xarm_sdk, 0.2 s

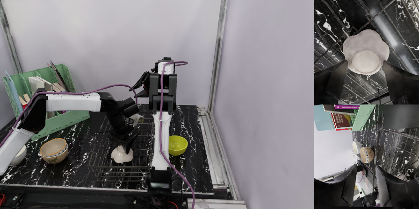R 453 -166 247, 28 84 -46, 4 -49 -87, 38. L 247 -131 74, 28 -19 -94, -61 -79 -2, 69. Camera -547 -319 732, 87 4 -48, 4 -100 0
right.set_servo_cartesian([452.8, -166.1, 246.8, -118.0, -9.7, -13.2])
right.set_gripper_position(349)
left.set_servo_cartesian([247.2, -131.3, 74.0, -178.6, -20.0, -37.9])
left.set_gripper_position(639)

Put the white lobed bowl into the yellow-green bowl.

right.set_gripper_position(360)
left.set_servo_cartesian([250.9, -134.9, 76.9, -178.6, -21.8, -37.7])
left.set_gripper_position(637)
